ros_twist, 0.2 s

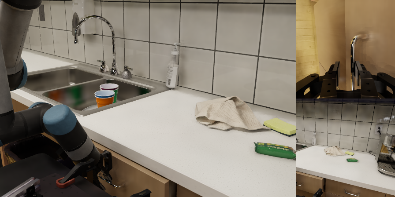R 245 -420 -118, 47 0 -88, 88 0 47, 24. Camera -258 -1106 429, 68 67 -31, 70 -71 0

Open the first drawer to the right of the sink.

twist: {linear: {x: -0.047, y: 0.000, z: 0.011}, angular: {x: 0.01, y: 0.13, z: 0.00}}
gripper: {position: 0.024}
